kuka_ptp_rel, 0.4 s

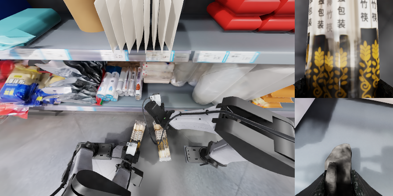R joints 57 106 42 18 37 29, 305 -32 206, 81 13 -58, 19 -98 5, 28. L joints -112 129 31 -1 -34 -102, 18 110 41, 56 -8 -83, -21 -98 -4, 68. Camera 36 5 740, 50 2 -87, 3 -100 0

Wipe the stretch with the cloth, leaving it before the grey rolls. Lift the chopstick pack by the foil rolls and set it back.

R: PTP_REL {A1 0.39, A2 1.38, A3 1.91, A4 0.43, A5 -1.52, A6 -1.77}
R: GRIP(0.0)
L: PTP_REL {A1 -0.43, A2 0.33, A3 0.02, A4 0.16, A5 -0.16, A6 -0.37}
L: GRIP(27.5)
